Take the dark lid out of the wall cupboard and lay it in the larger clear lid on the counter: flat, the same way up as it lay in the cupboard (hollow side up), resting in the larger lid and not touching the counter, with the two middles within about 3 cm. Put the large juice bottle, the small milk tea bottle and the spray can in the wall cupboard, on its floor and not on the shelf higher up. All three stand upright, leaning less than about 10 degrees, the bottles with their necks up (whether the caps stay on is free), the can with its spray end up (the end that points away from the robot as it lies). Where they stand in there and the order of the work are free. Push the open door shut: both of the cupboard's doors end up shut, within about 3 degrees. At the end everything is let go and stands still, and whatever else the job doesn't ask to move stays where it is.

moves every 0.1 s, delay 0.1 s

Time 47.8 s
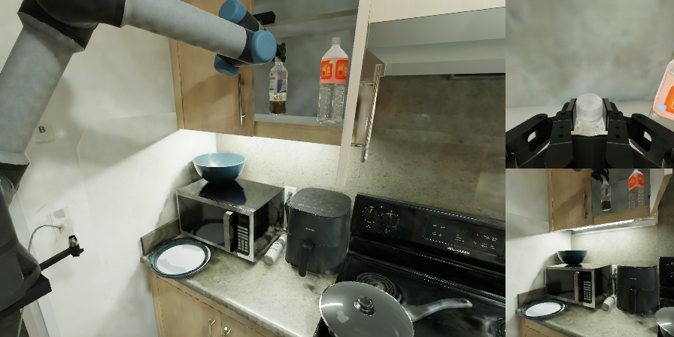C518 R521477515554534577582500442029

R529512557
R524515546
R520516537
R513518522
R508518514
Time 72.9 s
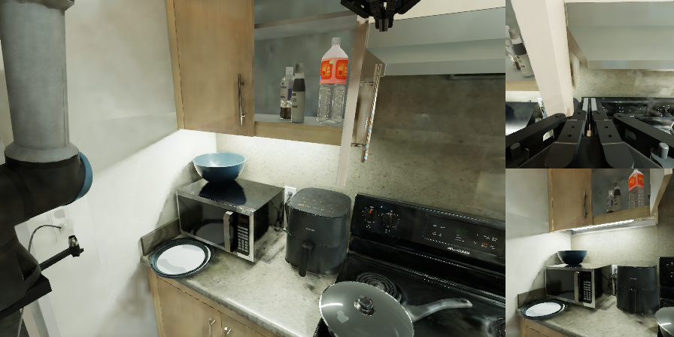C518 R555476379545541579587500450001

R490500507
R489500507
R487500507
R485500508
R480500510
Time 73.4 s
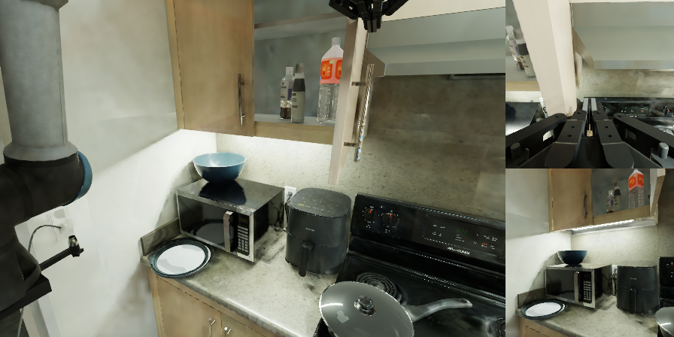C518 R550475382545541579587500450001

R475500512
R465500518
R458500523
R450500531
R447500535
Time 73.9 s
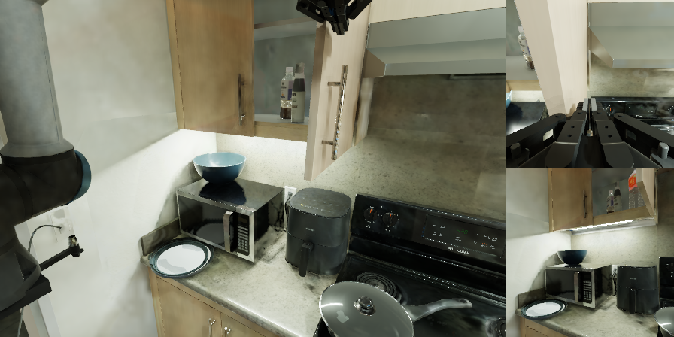C518 R536475389545541579587500450001

R447500541
R449500543
R453501548
R456501550
R460501554
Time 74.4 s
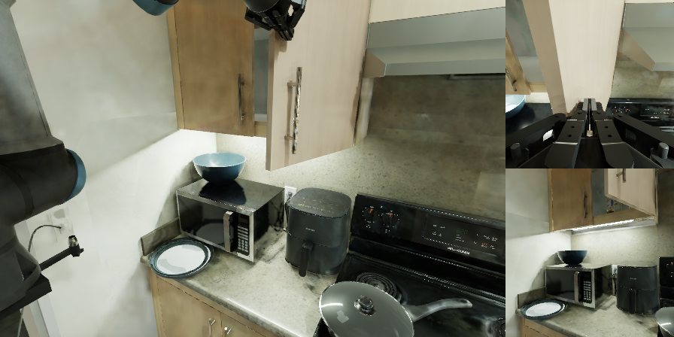C518 R514475407545541579587500450001

R463500555
R467501557
R470501559
R473501561
R476501562
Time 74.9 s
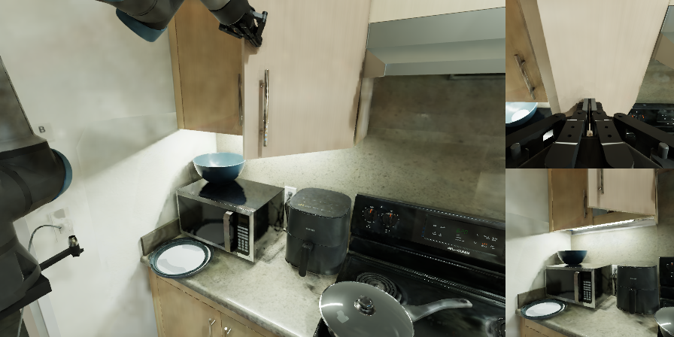C518 R499475429545541579587500450001

R482502564
R486502565
R491502566
R494501566
R499501566
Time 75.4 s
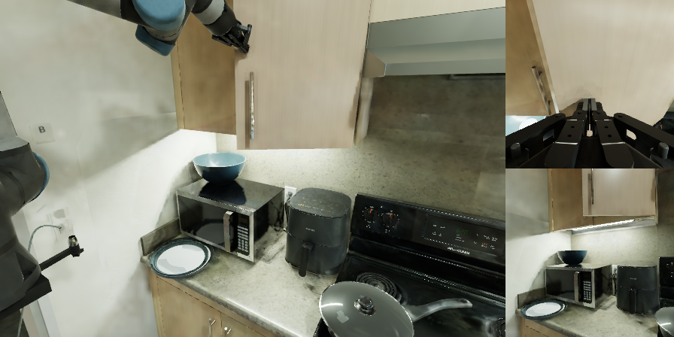C518 R490475458545541579587500450001

R502501566
R506501561
R509501557
R511501550
R512501545
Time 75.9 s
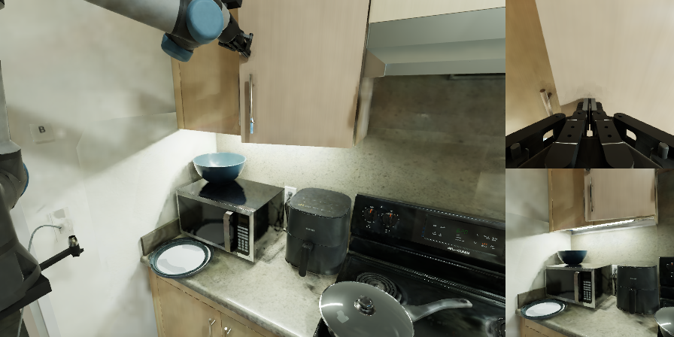C518 R492475488545541579587500450001

R511501538
R511501533
R510502526
R509502522
R507502516
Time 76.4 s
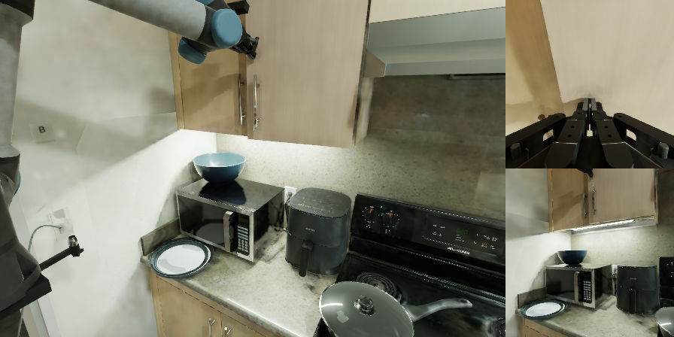C518 R496475503545541579587500451001

R506502513
R504502508
R503503506
R502502503
R502502502
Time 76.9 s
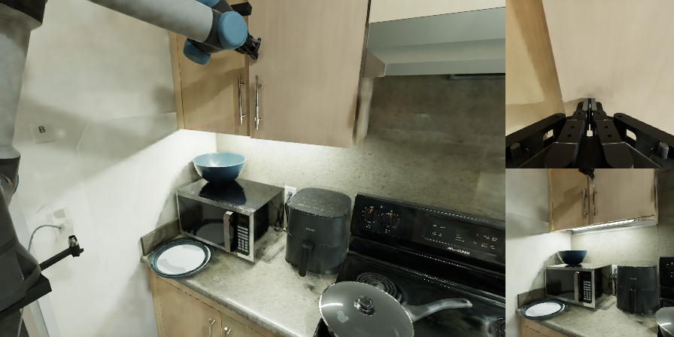C518 R498475507545541579587500451001

R501502501
R501502501
R501502501
R501502501
hold
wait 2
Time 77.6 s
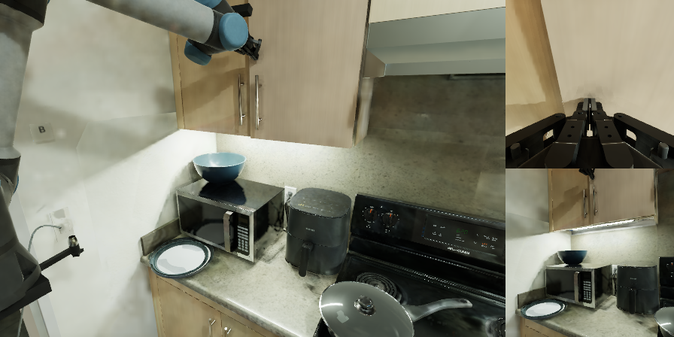C518 R498476508545541579587500450001

hold
R498500498500500500514
R497500495
R493499489500500500517
R491498484500500499506
R487498479500500499519
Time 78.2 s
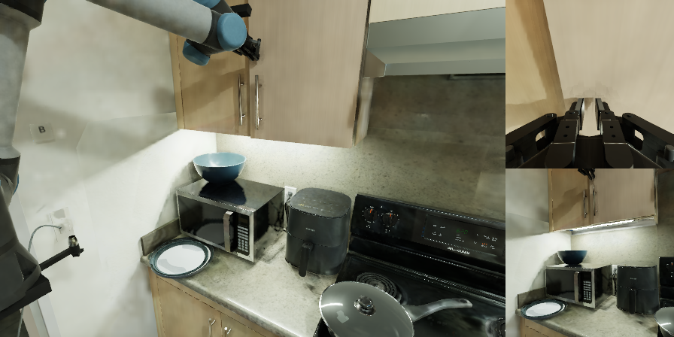C518 R497476506545541579587500450016

R487498476500500499516
R485498474500500500532
R486497474500500500521
R485497475500500500534
R486498475501500499523
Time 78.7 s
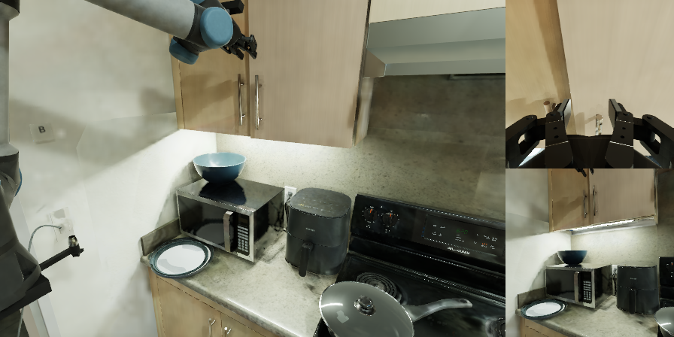C518 R491476496545542579587500450048

R486498476501500499529
R487498478500500499519
R490498484500500500517
R493499489500500500508
R497499494500500500505
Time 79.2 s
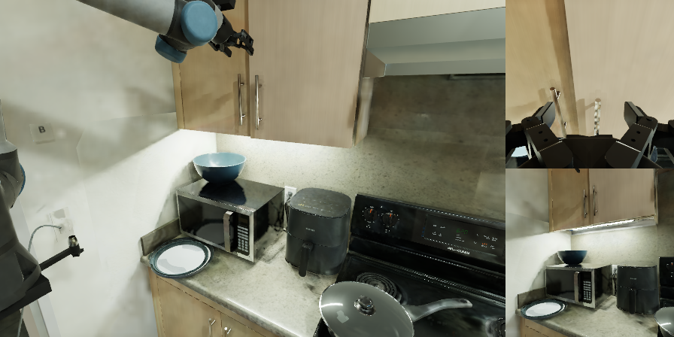C518 R486476487545541579587500450082

R498498496
R499499497
R499498498
R500499498
hold
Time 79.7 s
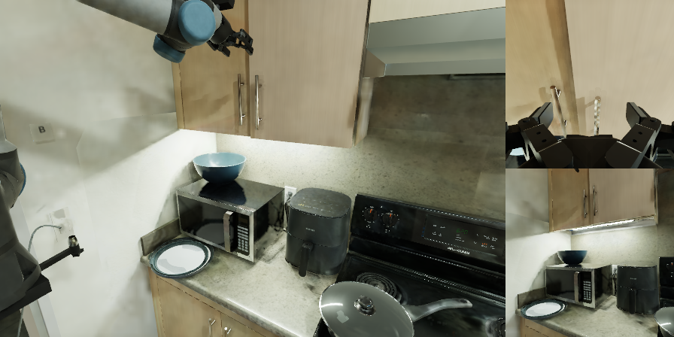C518 R486476486545541579587500450085

hold
hold
hold
hold
hold
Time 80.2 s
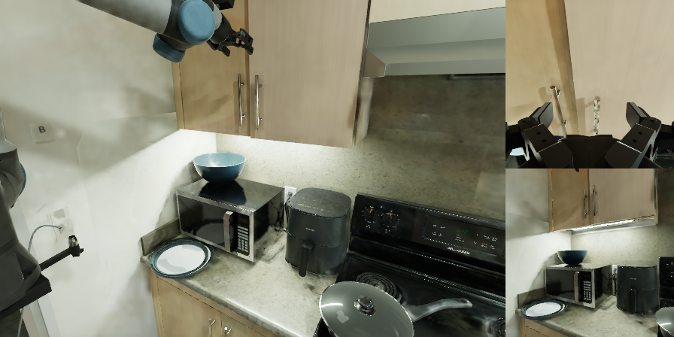C518 R486476486545541579587500450085

hold
hold
hold
hold
hold
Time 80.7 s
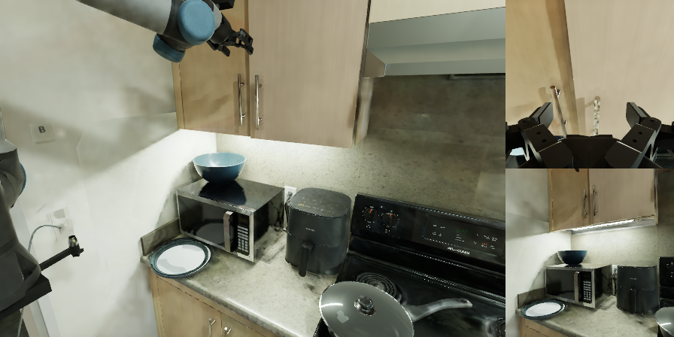C518 R486476486545541579587500450085

done
